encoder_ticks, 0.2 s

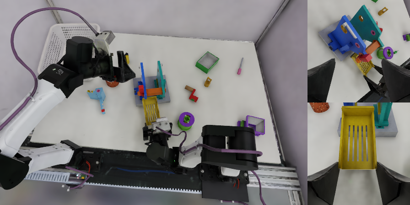R joints 86 103 25 54 68 25, 177 -4 58, 95 27 -15, 27 -96 -5, 65. L joints -23 67 64 -30 18 -19, 291 117 260, 63 -60 -50, -41 -80 44, 84. Camera -122 -14 829, 46 2 -89, 7 -100 1
3023,3219,2330,2659,2821,2333,65,1790,2808,2774,1706,2249,1834,84

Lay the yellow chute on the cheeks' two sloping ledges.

2996,3244,2328,2677,2834,2310,24,1790,2808,2774,1706,2249,1834,85
